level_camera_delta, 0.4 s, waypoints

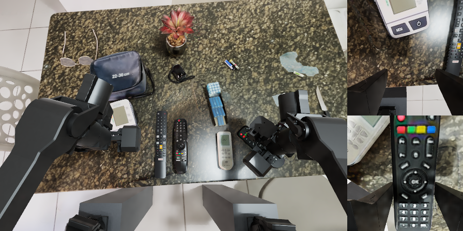R 261 579 61, 0 100 -1, 73 1 68, 44. L -183 510 67, 1 100 -2, 100 -1 0, 59. Camera 655, -2 96 28, 100 2 0

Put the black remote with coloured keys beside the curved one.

R390498501499553501485 L500500500500500500501
